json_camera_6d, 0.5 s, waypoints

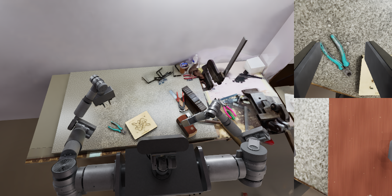R 290 180 1229, -29 29 91, 87 -33 38, 80. L -295 48 1201, 3 53 85, 85 -46 25, 37. Camera 1246, -2 -53 -85
{"right": {"position": [0.290, 0.180, 1.229], "rotation": [-0.408, -0.900, 0.156, 0.867, -0.327, 0.376], "gripper": 0.080}, "left": {"position": [-0.295, 0.048, 1.201], "rotation": [-0.520, -0.717, 0.463, 0.853, -0.457, 0.251], "gripper": 0.037}}

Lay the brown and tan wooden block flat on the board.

{"right": {"position": [0.312, 0.187, 1.234], "rotation": [-0.407, -0.896, 0.178, 0.873, -0.325, 0.363], "gripper": 0.080}, "left": {"position": [-0.295, 0.048, 1.201], "rotation": [-0.520, -0.717, 0.463, 0.853, -0.457, 0.250], "gripper": 0.035}}
